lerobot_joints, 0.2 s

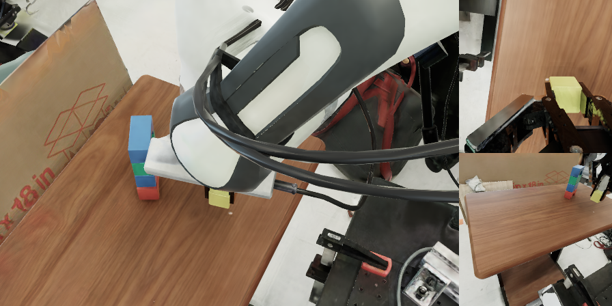R joints 2 17 -10 -135 7 152 61, 506 -72 64, 1 2 -100, 97 25 1, 29. Camera 299 291 707, 28 -53 -80, -88 -47 0
{"j1.pos": 2.1, "j2.pos": 17.1, "j3.pos": -9.9, "j4.pos": -135.1, "j5.pos": 7.3, "j6.pos": 152.4, "j7.pos": 61.3, "grip.pos": 33}

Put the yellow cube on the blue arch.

{"j1.pos": 2.7, "j2.pos": 11.5, "j3.pos": -10.7, "j4.pos": -129.5, "j5.pos": 1.9, "j6.pos": 140.9, "j7.pos": 59.8, "grip.pos": 0}
